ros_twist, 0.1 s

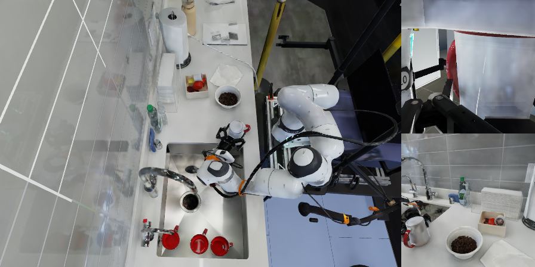R 264 23 67, -50 -86 0, 86 -50 0, 88. Camera 419 673 1262, 3 -45 -89, -100 -7 0

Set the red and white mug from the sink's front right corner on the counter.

twist: {linear: {x: 0.011, y: 0.021, z: 0.007}, angular: {x: 0.00, y: 0.00, z: 0.00}}
gripper: {position: 0.088}
